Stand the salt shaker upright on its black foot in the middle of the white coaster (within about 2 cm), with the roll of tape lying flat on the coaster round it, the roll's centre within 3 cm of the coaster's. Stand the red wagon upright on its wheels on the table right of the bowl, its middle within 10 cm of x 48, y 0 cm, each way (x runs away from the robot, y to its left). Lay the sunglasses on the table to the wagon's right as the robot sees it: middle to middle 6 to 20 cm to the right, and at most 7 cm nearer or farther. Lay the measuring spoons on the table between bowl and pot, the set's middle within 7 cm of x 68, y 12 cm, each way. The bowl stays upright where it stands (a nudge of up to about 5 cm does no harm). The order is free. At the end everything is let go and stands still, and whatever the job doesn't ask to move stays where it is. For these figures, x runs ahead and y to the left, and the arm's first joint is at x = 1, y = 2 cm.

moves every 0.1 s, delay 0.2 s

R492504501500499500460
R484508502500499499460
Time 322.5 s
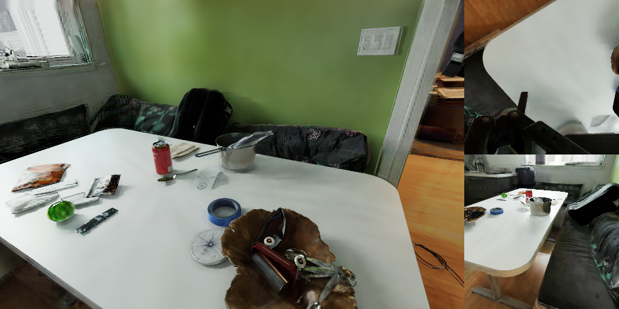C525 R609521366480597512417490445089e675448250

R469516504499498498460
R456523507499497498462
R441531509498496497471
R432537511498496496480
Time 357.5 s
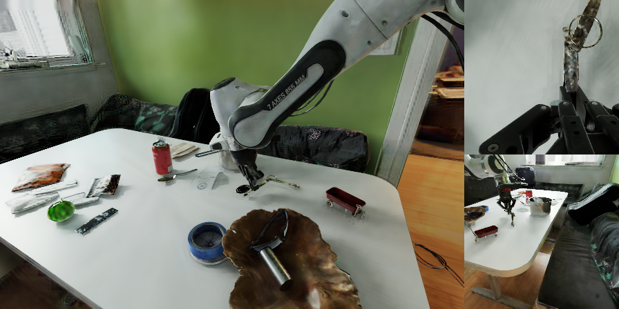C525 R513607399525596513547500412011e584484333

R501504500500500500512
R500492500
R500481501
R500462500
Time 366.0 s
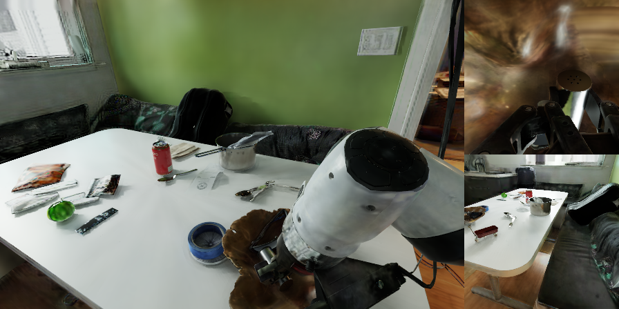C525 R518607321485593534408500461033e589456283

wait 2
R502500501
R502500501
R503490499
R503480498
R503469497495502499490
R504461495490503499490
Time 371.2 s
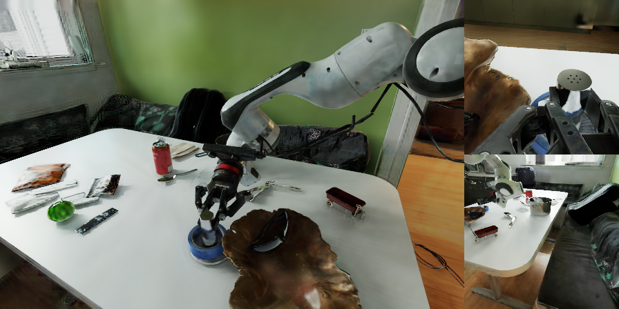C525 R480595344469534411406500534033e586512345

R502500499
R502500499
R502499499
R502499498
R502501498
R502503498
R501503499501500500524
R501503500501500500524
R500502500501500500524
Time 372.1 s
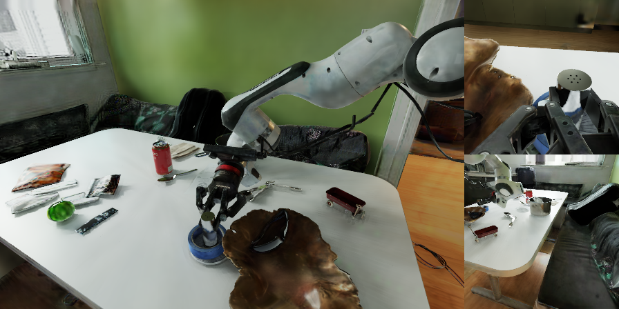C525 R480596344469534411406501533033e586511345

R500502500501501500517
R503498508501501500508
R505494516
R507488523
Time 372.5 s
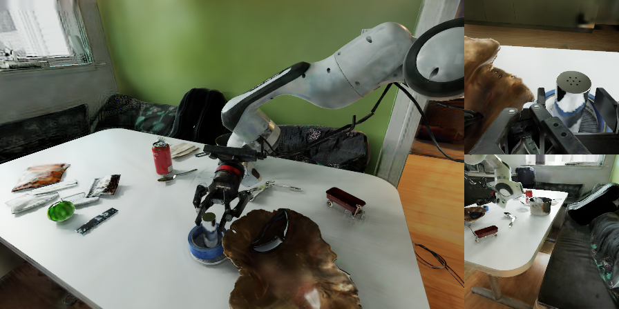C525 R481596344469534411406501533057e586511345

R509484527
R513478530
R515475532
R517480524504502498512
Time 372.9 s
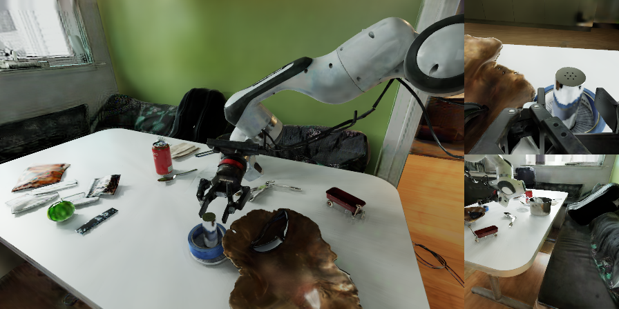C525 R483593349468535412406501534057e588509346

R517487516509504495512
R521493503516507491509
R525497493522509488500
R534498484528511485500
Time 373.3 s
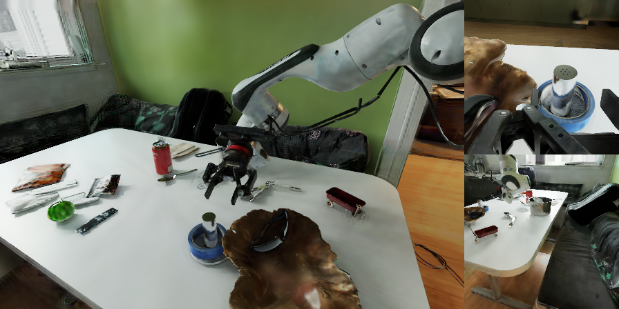C525 R486587357466538414407501537068e591502348

R544499476531512483500
R558506464530512480500
R573520451527513477500
R586537443525514474500
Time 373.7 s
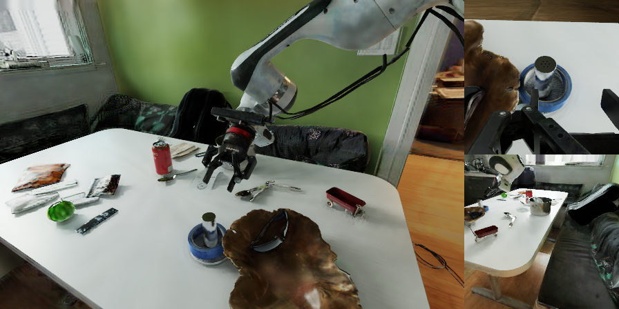C525 R484579363458563435414494550069e593478339

R591545443525514473500
R587540449526514474500
R572523460529514478500
R551502472530513483500
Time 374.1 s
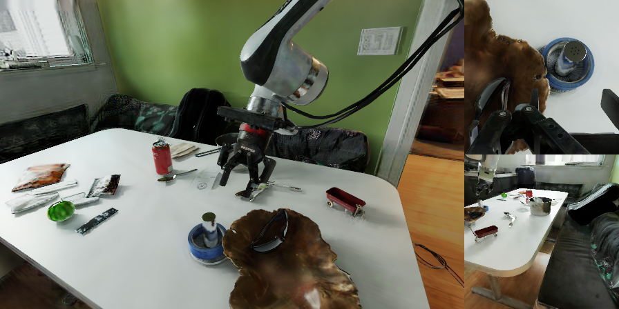C525 R499583354465585461422495562069e598456321

R537490478530512487500
R526487481526510490500
R519489484523508492500
R511492487517506495500
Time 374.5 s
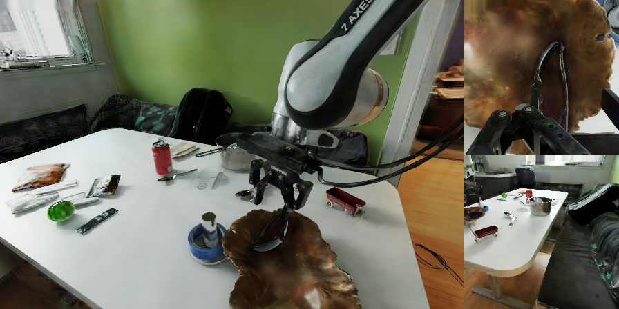C525 R517588346482598493430492571069e602447306

R503494491513503497500
R496495495508501500500
R491495498505499501500
R487495499503497502500
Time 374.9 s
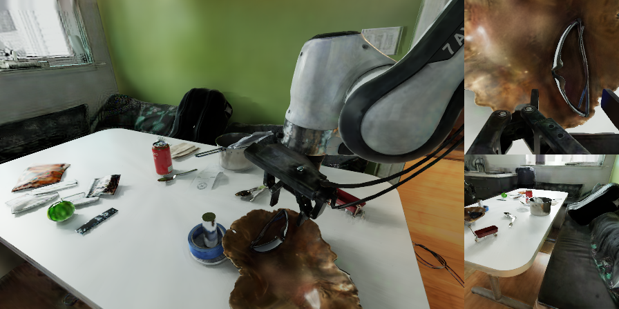C525 R525587343490599510436486575069e605443298

R486495499503496502500
R485495498503496502500
R485495497503496502500
R486496497502497502500
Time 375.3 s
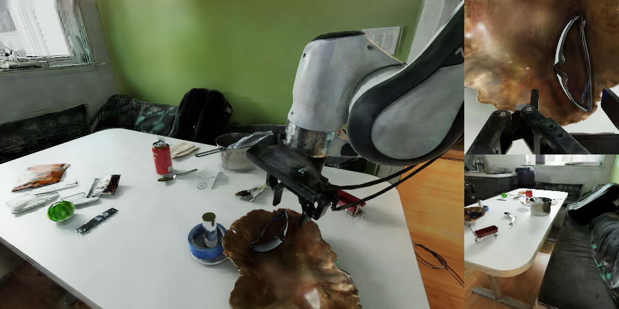C525 R526587343491599511437485576069e606443298

R489497498
R492499500
R495500501
R497501501
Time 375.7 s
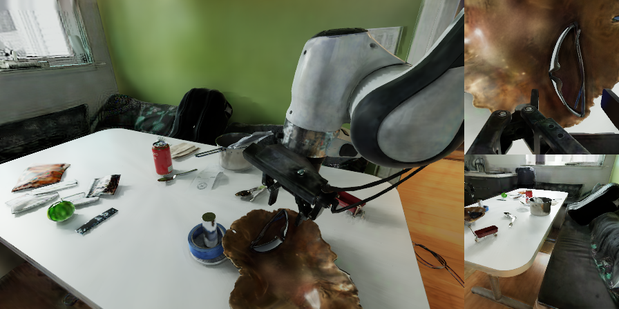C525 R523586342489598513435483574069e606443297

R499502501
R500503501
R501503501
R501503501
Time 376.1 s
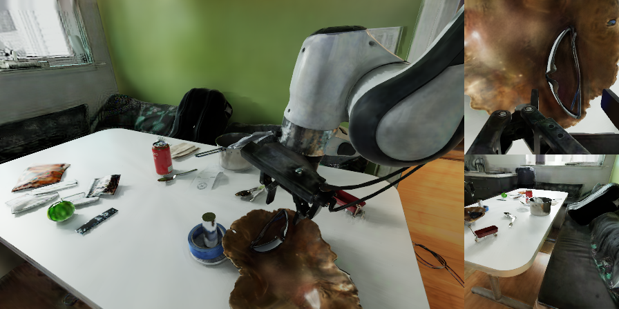C525 R522585342488598513435482574069e606443297

R501503502
R500502501
hold
hold
hold
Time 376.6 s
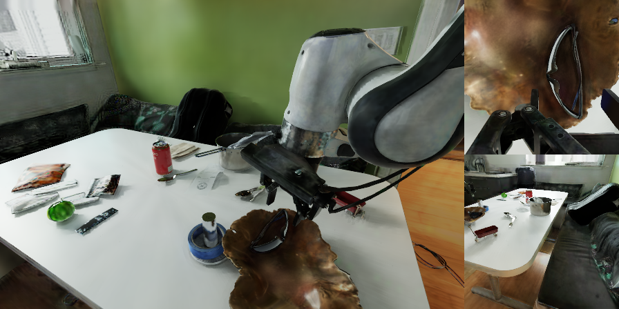C525 R522586342488598513435482574069e605443297

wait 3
R498509502502499502500
R496519504505498505500
R494532506508496507500
R495544506510495509500
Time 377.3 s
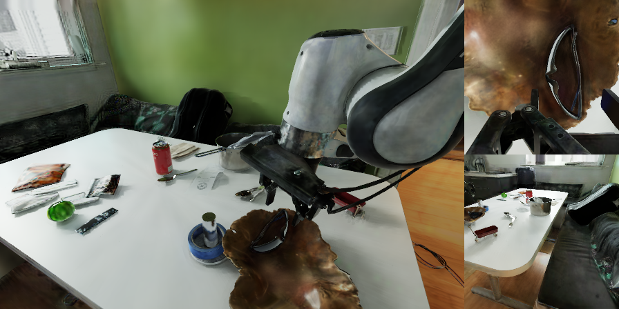C525 R521586343487598514435481573069e604444297

R497544505508496506500
R497539504505497504500
R496529504503499502500
R494519505
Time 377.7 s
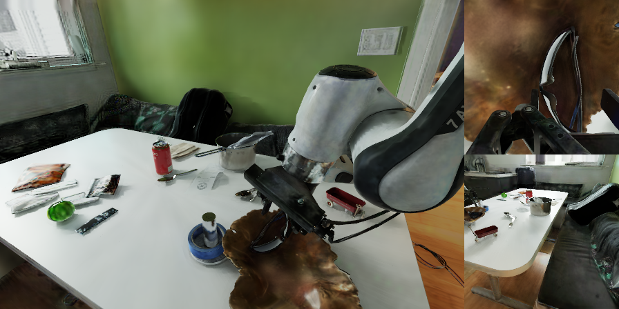C525 R520597344480596521434471569069e595450297

R494511506
R495508505
R497505504
R498504502
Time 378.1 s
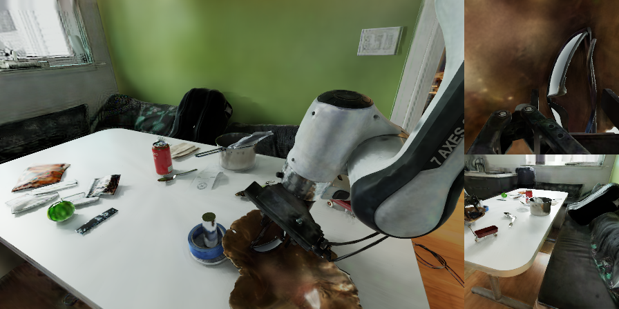C525 R519604345480595522433470568069e590455297

R498503502500500502460
R498501501500500502460
R499500502500500501460
R499499502501500501460
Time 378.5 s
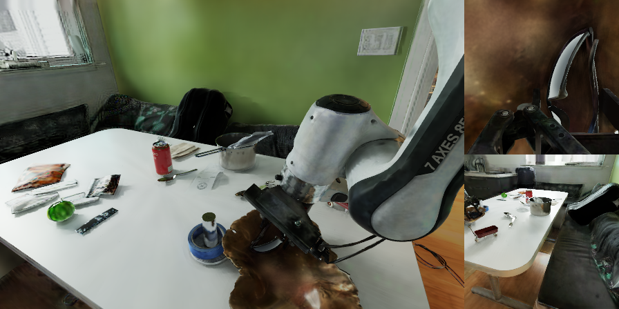C525 R519605345480595522433470568061e589456298

R499499502501500501460
R499499502501500501460
R499499502501500501460
hold
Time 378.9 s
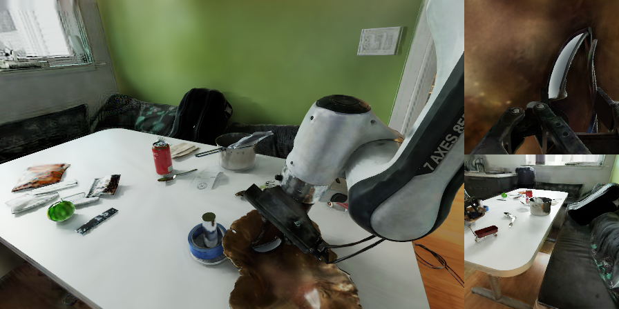C525 R519606345479595522434470569051e589456298

hold
hold
hold
R501490500
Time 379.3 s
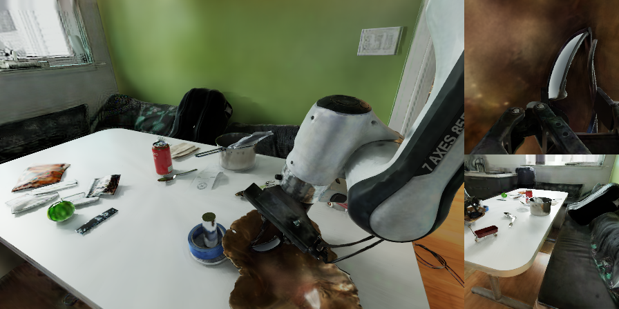C525 R518605346478595522434469569051e588456298

R501480500
R501465499
R502451497
R508440497
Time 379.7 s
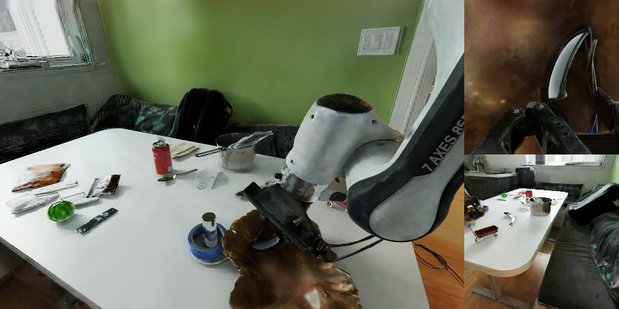C525 R518604347478595524434468568051e589455297

R515434497497499498490
R532444503496494496490
R546456509495488494490
R564474521494483492490
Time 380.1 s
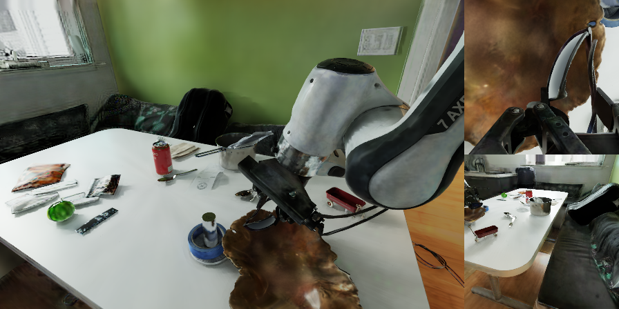C525 R516589349477594525434466567051e597449294

R576485531494479491490
R581492535494477491490
R581494535494476492490
R578494533494475492490
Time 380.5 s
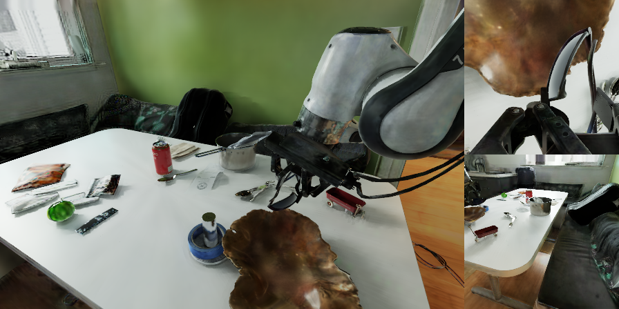C525 R531583359481596519422473557051e609441300

R575494531494475493490
R573493531494475493490
R572493532494475493490
R572494533494475493490
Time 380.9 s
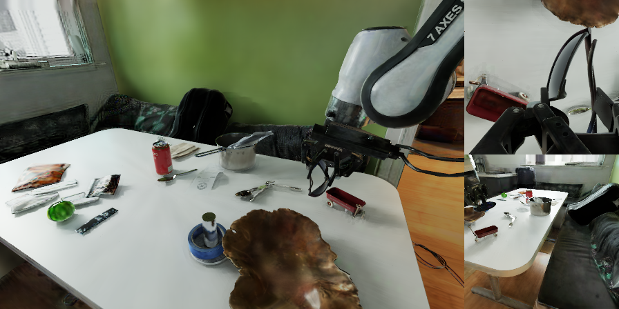C525 R555584373487598512409483538051e618439307

R572494535494475493490
R571496537495475493490
R568498538495475493490
R557511533495478493490
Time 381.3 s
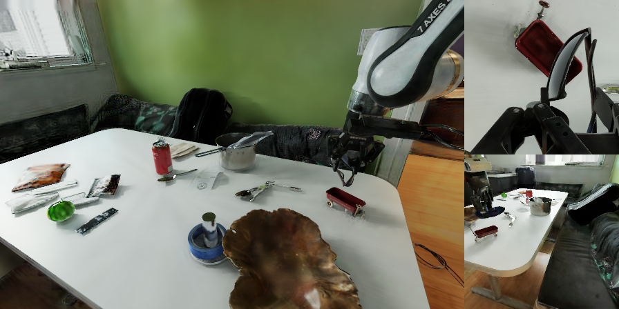C525 R577584385493600506402492516051e623438311

R547524529496481494490
R530539520497488495490
R518549512497493496490
R506549508498496497490
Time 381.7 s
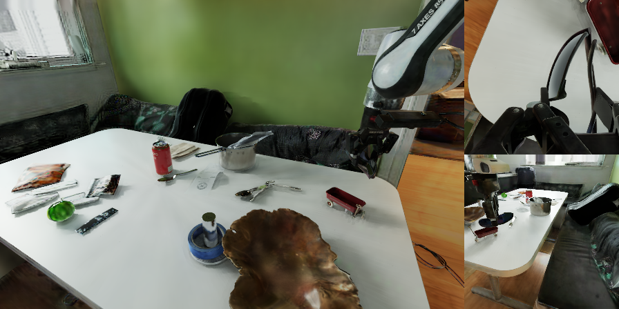C525 R595586395497600502400497495051e624440316

R500544506499497498490
R498535506
R498526506
R498518506
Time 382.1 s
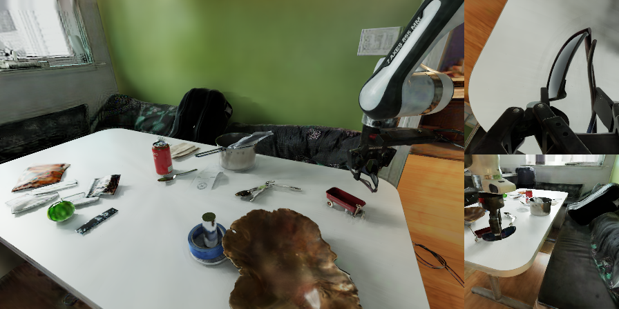C525 R598600396501600500400501491051e616446324

R498513505
R498507504
R498503504
R498500503
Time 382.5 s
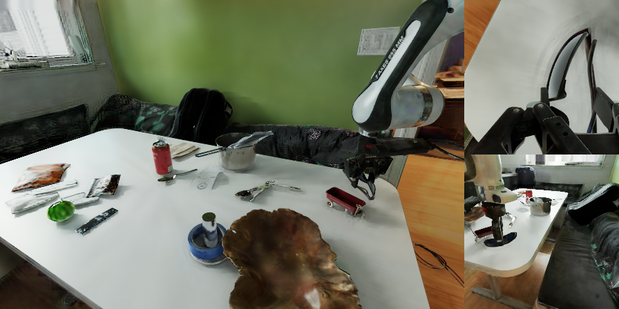C525 R598606396501600500400501490051e612450328

R498499503
R498499502
R498499502
R499499502
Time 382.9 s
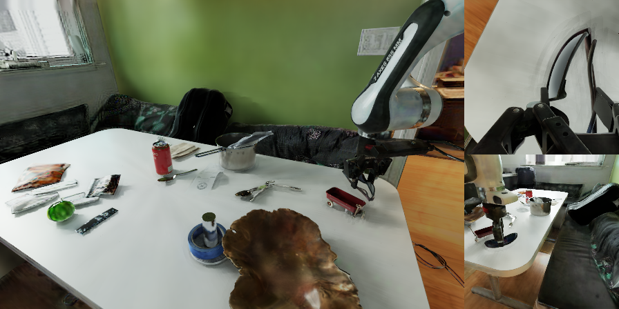C525 R598607397501600500400501490051e612451329

hold
hold
hold
hold
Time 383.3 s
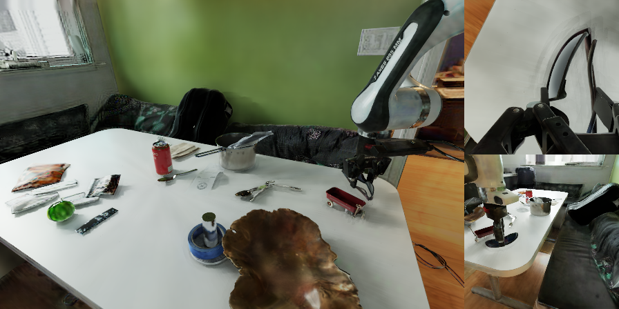C525 R598607398500600500400500490051e612451330

hold
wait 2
R500504499500500500524
R500508499500500500524
R500508499500501500524
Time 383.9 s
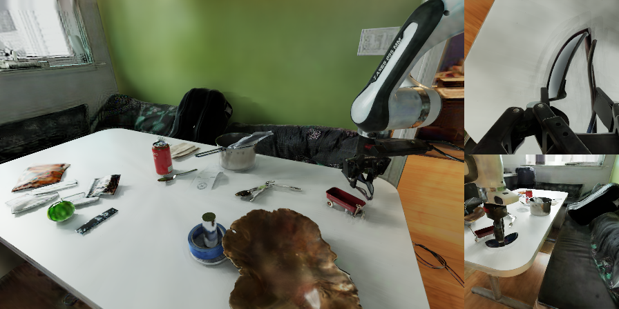C525 R598607398500600500400500490051e613451330

R501507499500501500517
R502498500500500500508
R501489500
R501474500
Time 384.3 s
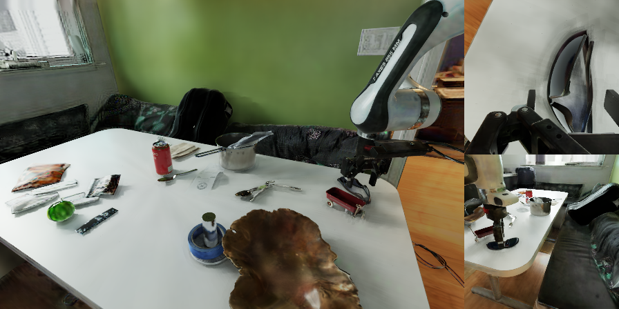C525 R598607397500600500400500490075e613451330

R501460500
R502446497
R501437492
R502439488498502500500
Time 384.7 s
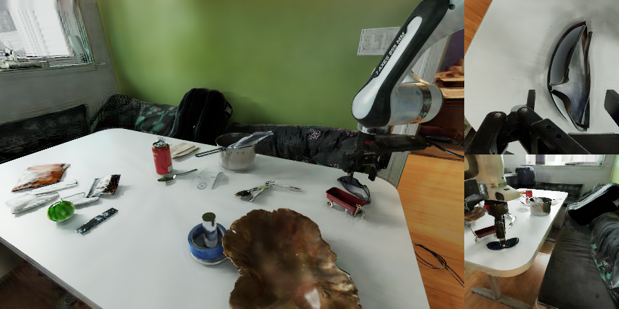C525 R597602400500600501401500489075e615448327

R502445485498503500500
R503459483498503500500
R504471484498503499500
R504484485498502499500
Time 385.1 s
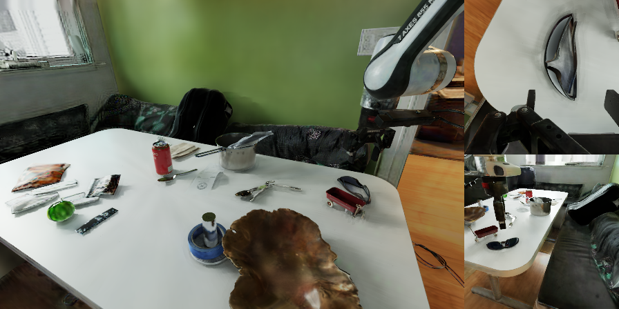C525 R597585401499600502401500489075e623441319

R504493487498502499500
R504498489498502499500
R504500490498502498500
R504500491498502498500
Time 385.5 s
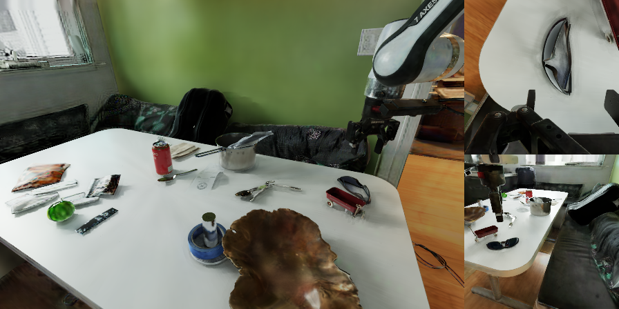C525 R597580400498600502401499489075e628438315

R504499491498502498500
R503499492
R502498495
R501498497
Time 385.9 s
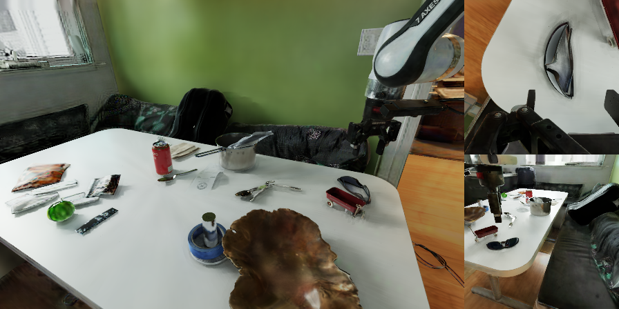C525 R597580398500600501401500490075e628438315

hold
hold
hold
hold
